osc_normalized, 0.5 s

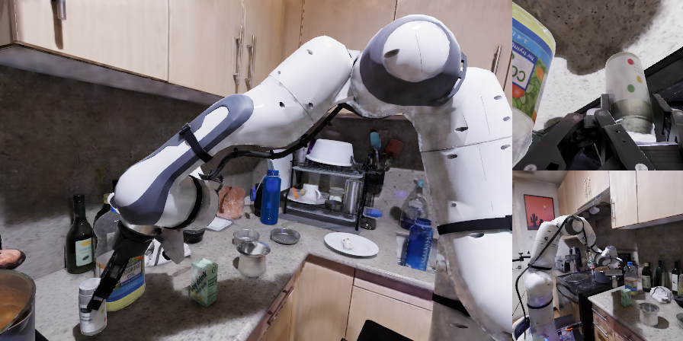R 608 287 114, 28 37 -89, -80 60 -1, 45. Camera 96 488 470, 57 -81 -16, -81 -58 7

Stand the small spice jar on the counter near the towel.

[0.024, -0.374, 0.067, -0.028, -0.016, -0.194, 0.90]
